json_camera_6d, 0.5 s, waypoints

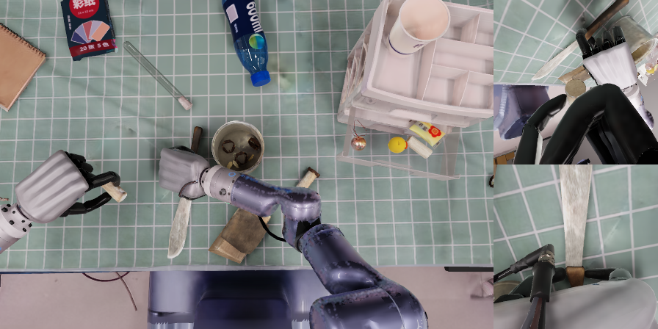R -121 20 795, 2 11 99, -98 -19 4, 23, tips 2 96 116, -12 118 143, -13 78 80, -33 85 79, -50 86 72. L -236 45 652, 71 23 66, 60 -69 -41, 21, tips 13 95 115, 35 116 141, 29 86 80, 43 86 70, 61 88 61. Camera 801, -2 -11 -99
{"right": {"position": [-0.121, 0.020, 0.795], "rotation": [-0.195, 0.975, -0.108, -0.981, -0.191, 0.042], "gripper": 0.023, "thumb": [0.002, 0.096, 0.116], "index": [-0.012, 0.118, 0.143], "middle": [-0.013, 0.078, 0.080], "ring": [-0.033, 0.085, 0.079], "little": [-0.050, 0.086, 0.072]}, "left": {"position": [-0.236, 0.045, 0.652], "rotation": [-0.360, -0.687, 0.631, 0.599, -0.689, -0.408], "gripper": 0.021, "thumb": [0.013, 0.095, 0.115], "index": [0.035, 0.116, 0.141], "middle": [0.029, 0.086, 0.080], "ring": [0.043, 0.086, 0.070], "little": [0.061, 0.088, 0.061]}}

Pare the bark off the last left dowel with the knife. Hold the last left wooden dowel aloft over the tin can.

{"right": {"position": [-0.121, 0.020, 0.795], "rotation": [-0.194, 0.975, -0.107, -0.981, -0.191, 0.042], "gripper": 0.043, "thumb": [0.002, 0.096, 0.116], "index": [-0.012, 0.117, 0.143], "middle": [-0.013, 0.078, 0.080], "ring": [-0.033, 0.085, 0.079], "little": [-0.050, 0.086, 0.072]}, "left": {"position": [-0.228, 0.052, 0.652], "rotation": [-0.355, -0.701, 0.619, 0.613, -0.674, -0.412], "gripper": 0.000, "thumb": [0.013, 0.095, 0.115], "index": [0.035, 0.116, 0.141], "middle": [0.029, 0.086, 0.080], "ring": [0.043, 0.086, 0.070], "little": [0.061, 0.088, 0.061]}}
